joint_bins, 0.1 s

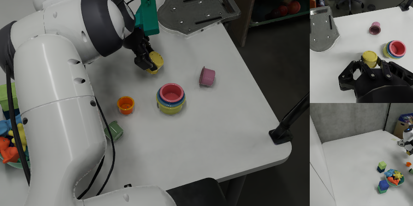R joints 0 62 -22 -86 -16 143 -73, 630 -300 69, -12 -46 -88, -97 25 0, 53. Camera -251 -8 1152, 55 -19 -81, -32 -95 0

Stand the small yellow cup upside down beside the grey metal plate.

134 139 121 137 124 121 137 38
